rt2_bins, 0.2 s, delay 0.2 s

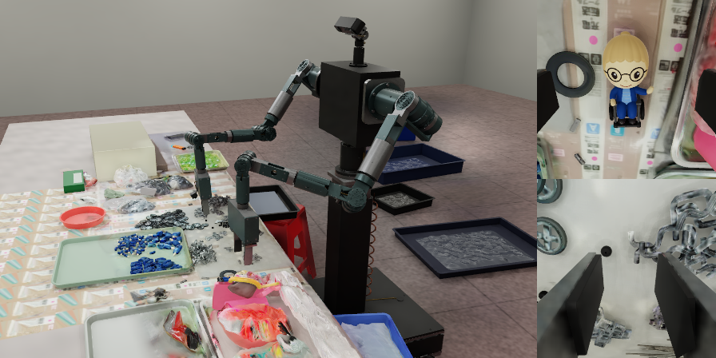R 566 -147 41, -5 6 -100, -10 -99 -6, 30. L 575 374 108, 1 0 -100, -4 100 0, 79. Camera 993 1737 871, -32 -88 -34, -94 35 0

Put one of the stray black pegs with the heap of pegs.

0 124 151 126 125 124 135 163 128 128 128 128 128 128 0
